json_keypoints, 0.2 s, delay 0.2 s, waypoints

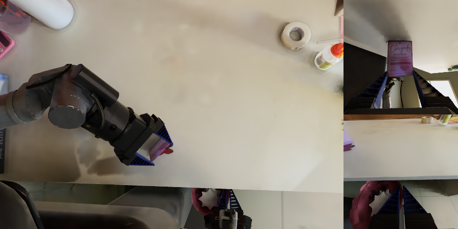R 26 -242 -48, 85 1 -53, 1 -100 0, 11. L 136 -68 84, -40 -48 -78, 76 -65 1, 69. Camera 176 -210 842, 7 15 -99, 1 -99 -15
{"right": {"points": [-75.9, -243.1, 16.1, 25.5, -226.7, -47.8, 25.7, -258.1, -47.9]}, "left": {"points": [184.0, -10.6, 177.9, 169.4, -97.2, 84.7, 101.6, -38.8, 84.0]}}

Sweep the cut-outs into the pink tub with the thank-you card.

{"right": {"points": [-75.7, -243.5, 15.8, 26.1, -232.9, -47.6, 26.2, -252.9, -47.7]}, "left": {"points": [156.1, -41.5, 177.4, 124.3, -115.0, 84.6, 87.5, -81.8, 84.1]}}
